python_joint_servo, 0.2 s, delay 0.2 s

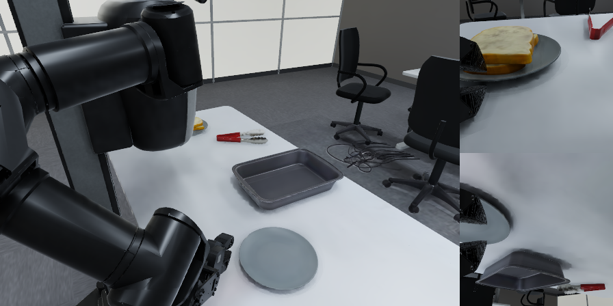R joints 79 -22 -38 -116 91 -46 -35, 67 -311 93, 66 56 -51, 39 33 86, 20. L joints 34 23 63 -68 -91 -68 17, 169 581 20, 84 -9 -54, -54 6 -84, 15. Camera -149 -746 624, 39 78 -49, 89 -45 0
right.servo_j([1.386, -0.377, -0.668, -2.026, 1.588, -0.803, -0.610])
right.gripper.move(0.020)
left.servo_j([0.600, 0.396, 1.105, -1.186, -1.584, -1.193, 0.291])
left.gripper.move(0.015)

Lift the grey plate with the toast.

right.servo_j([1.482, -0.298, -0.502, -2.273, 1.697, -0.699, -0.561])
left.servo_j([0.613, 0.417, 1.064, -1.171, -1.561, -1.161, 0.301])
left.gripper.move(0.000)
